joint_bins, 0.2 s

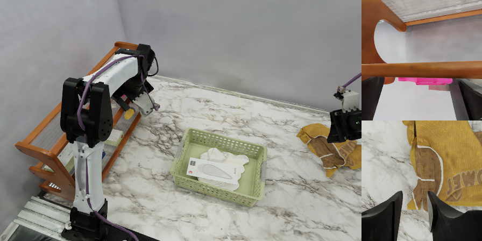R joints -8 130 121 -56 -21 -37, 518 -339 122, 45 30 -84, 54 -84 -1, 35. L joints 4 118 105 -62 -26 116, 459 439 164, 20 47 -86, -94 34 -4, 88. Camera -109 10 753, 63 21 -75, 32 -95 0

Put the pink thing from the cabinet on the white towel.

128 128 128 128 128 128 104 128 128 127 128 128 127 230
